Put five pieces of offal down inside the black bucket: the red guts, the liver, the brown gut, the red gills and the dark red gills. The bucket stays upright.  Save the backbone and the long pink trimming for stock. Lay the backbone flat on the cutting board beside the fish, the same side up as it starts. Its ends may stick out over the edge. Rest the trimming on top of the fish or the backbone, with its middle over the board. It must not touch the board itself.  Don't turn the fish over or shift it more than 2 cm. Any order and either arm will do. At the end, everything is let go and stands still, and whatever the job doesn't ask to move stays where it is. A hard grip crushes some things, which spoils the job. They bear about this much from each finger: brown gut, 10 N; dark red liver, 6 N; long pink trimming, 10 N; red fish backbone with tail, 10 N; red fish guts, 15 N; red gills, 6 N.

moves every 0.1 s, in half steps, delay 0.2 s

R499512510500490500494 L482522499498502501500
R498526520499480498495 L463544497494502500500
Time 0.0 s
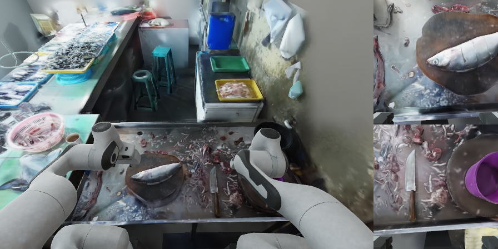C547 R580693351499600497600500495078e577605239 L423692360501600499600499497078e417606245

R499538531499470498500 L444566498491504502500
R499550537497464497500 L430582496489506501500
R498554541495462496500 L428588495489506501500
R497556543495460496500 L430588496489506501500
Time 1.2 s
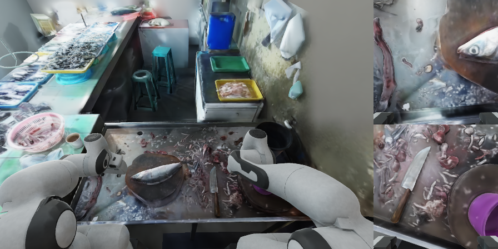C547 R579709363504600496591498541072e579600261 L398720358499599486600499492078e415600270

R498556548497460497500 L429584500487508502500
R499556546497460497500 L429584502487508502500
R501556546497462497500 L428584503487508502500
R501556546497462495500 L426586503489508503500
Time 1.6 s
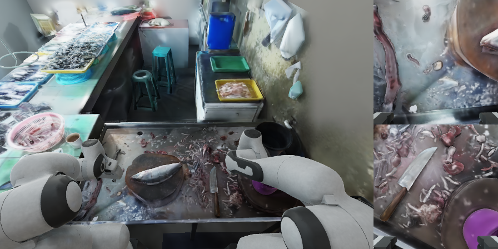C547 R579715368506600496582497557072e579599272 L389731357499598482599499489078e413600284

R501556546497460495500 L424588502487508502500
R501556546497460495500 L426586503487508502500
R501558546497460497500 L429590502486508504500
R501558546497460497500 L431594500486508504500
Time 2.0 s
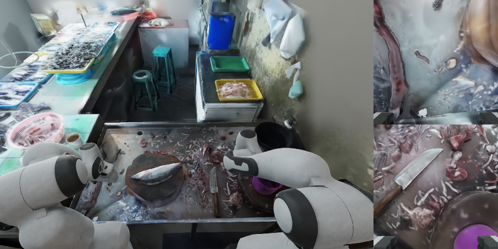C547 R578722373509600496570497571072e578600281 L380742357498597477599499487078e410603299

R501558546497462497500 L434594497487508502500
R501558546497460495500 L447600490491508502500
R500558548497460495500 L455604484493506502500
R501558546497460495500 L464606481496504501500
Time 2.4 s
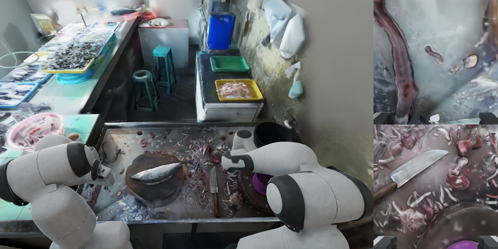C547 R578728379510599496556497583072e578602291 L372754356496596472599500485078e406608313

R499564552497456495500 L475578486
R500572556497450495500 L483550493
R499578560497446495500 L491526502
R500582563497444495500 L494510505
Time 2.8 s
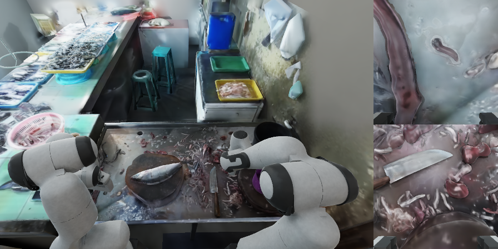C547 R578735384513599498538497592072e577605300 L368766353495595470599500484078e402615323

R500584563495444494500 L496506505
R500584563495444494500 L499504502
R503586559497444495500 L500506500
R504588556497444495500 L500506500
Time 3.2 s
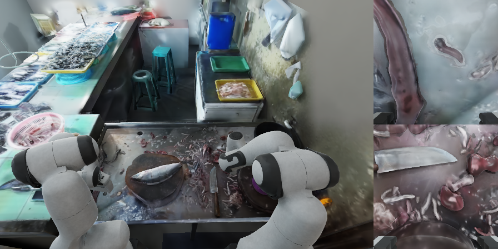C547 R578744391515599499512499599072e577611311 L367766354495595470599500483078e402616325

R505568539499458498500 L500506500
R508566530498474499500
R508560523500486500500
R508556521500490500500
